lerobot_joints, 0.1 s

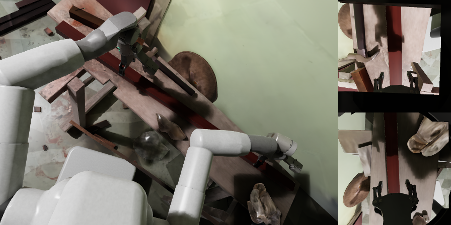R joints 84 5 87 -70 -27 55 -60, 365 -660 92, -7 -37 -93, -96 26 -3, 72. L joints -100 13 110 -51 -32 19 -75, 554 57 97, 2 -18 -98, -96 26 -7, 72. Camera 143 50 960, 30 -24 -92, 25 -91 32
{"right_j1.pos": 83.6, "right_j2.pos": 5.2, "right_j3.pos": 86.7, "right_j4.pos": -70.3, "right_j5.pos": -26.9, "right_j6.pos": 55.4, "right_j7.pos": -60.2, "right_grip.pos": 100, "left_j1.pos": -99.9, "left_j2.pos": 12.9, "left_j3.pos": 110.0, "left_j4.pos": -51.4, "left_j5.pos": -31.9, "left_j6.pos": 19.4, "left_j7.pos": -75.1, "left_grip.pos": 100}

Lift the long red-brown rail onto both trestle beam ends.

{"right_j1.pos": 82.9, "right_j2.pos": 5.2, "right_j3.pos": 86.9, "right_j4.pos": -70.1, "right_j5.pos": -26.7, "right_j6.pos": 55.1, "right_j7.pos": -59.6, "right_grip.pos": 100, "left_j1.pos": -99.4, "left_j2.pos": 12.8, "left_j3.pos": 110.2, "left_j4.pos": -51.4, "left_j5.pos": -31.9, "left_j6.pos": 19.1, "left_j7.pos": -74.4, "left_grip.pos": 100}
